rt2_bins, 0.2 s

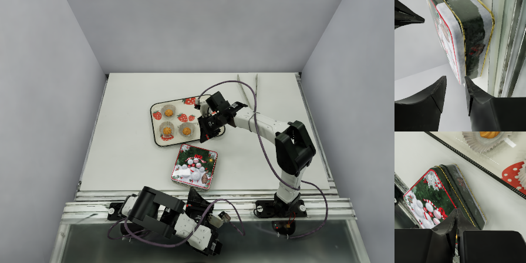R 279 19 107, 6 60 -80, 57 -67 -46, 0. L 58 61 72, 94 -14 -31, -29 14 -95, 24. Camera -169 45 952, 50 -1 -86, -1 -100 0

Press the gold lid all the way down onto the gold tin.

0 121 132 133 100 124 124 255 128 128 128 128 128 128 181
